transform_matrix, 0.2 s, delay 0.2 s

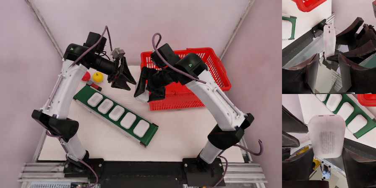R 211 -5 344, 24 56 -80, 1 -82 -57, 60. L 259 45 372, 2 -82 -57, -1 -57 82, 41. Camera -140 -8 872, 56 2 -83, 0 -100 -2
right matrix: 0.971 0.010 0.240 0.211 -0.129 -0.821 0.556 -0.005 0.203 -0.571 -0.796 0.344; gripper: 0.060
left matrix: 1.000 -0.014 0.023 0.259 0.011 -0.568 -0.823 0.045 0.024 0.823 -0.568 0.372; gripper: 0.041

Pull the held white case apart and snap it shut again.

right matrix: 0.971 0.008 0.238 0.211 -0.128 -0.823 0.553 -0.006 0.200 -0.568 -0.798 0.344; gripper: 0.019
left matrix: 1.000 -0.018 0.023 0.257 0.008 -0.592 -0.806 0.023 0.029 0.805 -0.592 0.359
